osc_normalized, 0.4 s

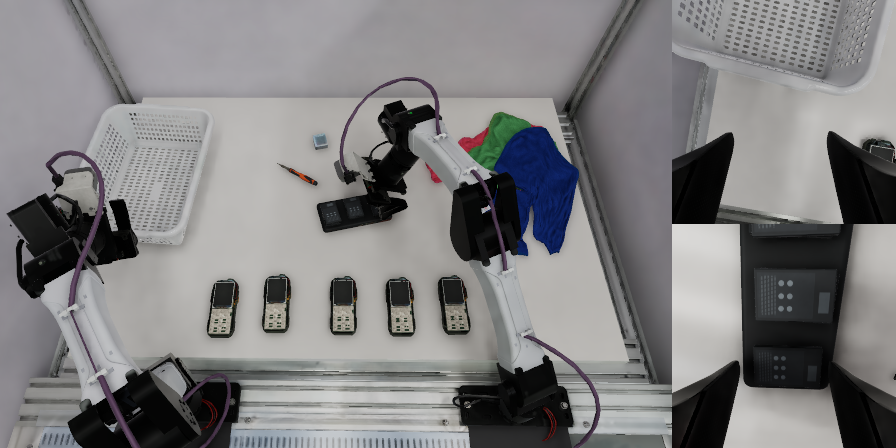R 432 -63 33, -17 49 -85, 96 27 -4, 70. L 246 435 188, 74 13 -66, 18 -98 1, 74. Camera -171 11 964, 50 2 -86, 1 -100 -1

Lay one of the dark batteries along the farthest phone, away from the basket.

[0.000, 0.000, 0.000, 0.001, -0.004, 0.000, -0.59, 0.000, 0.000, 0.000, 0.000, 0.000, 0.000, -0.75]
